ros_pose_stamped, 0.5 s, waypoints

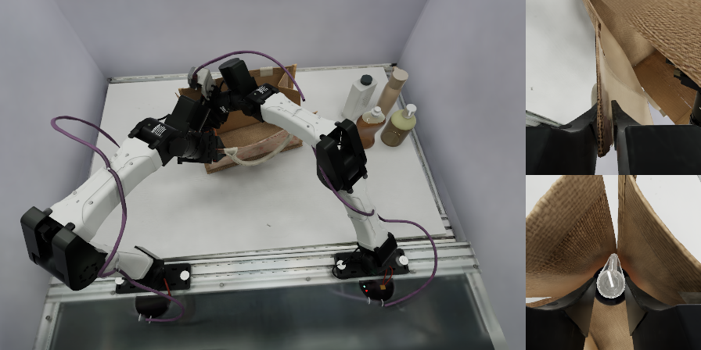R 429 153 166, 23 85 -47, 97 -26 -1, 37. L 284 97 195, 43 -19 -88, 88 -13 46, 8. Camera -142 7 866, 46 -3 -89, -7 -100 -1
right_pose: {position: {x: 0.4287, y: 0.1527, z: 0.1664}, orientation: {x: -0.681, y: -0.520, z: -0.408, w: 0.316}}
right_gripper: {position: 0.0365}
left_pose: {position: {x: 0.2844, y: 0.0975, z: 0.1954}, orientation: {x: 0.745, y: 0.620, z: 0.107, w: 0.219}}
left_gripper: {position: 0.0084}

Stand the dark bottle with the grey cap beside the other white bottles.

right_pose: {position: {x: 0.4272, y: 0.1544, z: 0.1574}, orientation: {x: -0.685, y: -0.520, z: -0.403, w: 0.314}}
right_gripper: {position: 0.0302}
left_pose: {position: {x: 0.2844, y: 0.0974, z: 0.1955}, orientation: {x: 0.746, y: 0.620, z: 0.107, w: 0.219}}
left_gripper: {position: 0.0000}
